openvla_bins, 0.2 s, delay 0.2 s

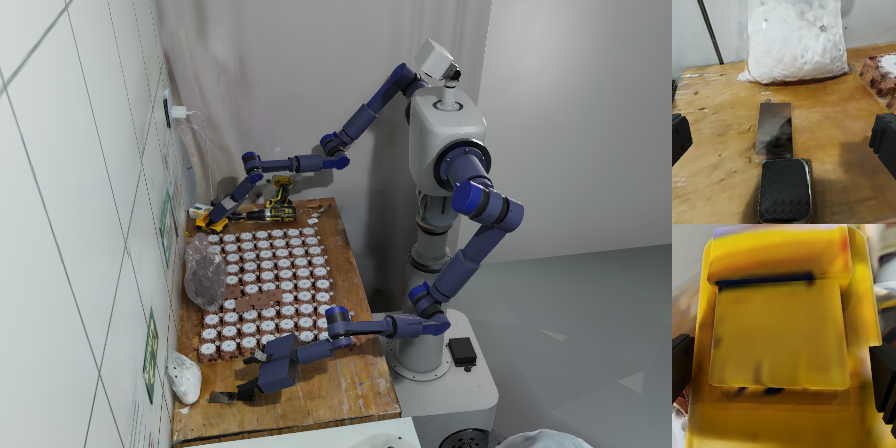R -453 -11 2209, -63 54 56, 40 -40 83, 65. L -237 391 1556, -89 34 30, 6 -56 83, 81. Camera 1291, 0 -83 -56

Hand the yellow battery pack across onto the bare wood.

128 128 128 128 128 128 74 128 128 128 128 128 128 255
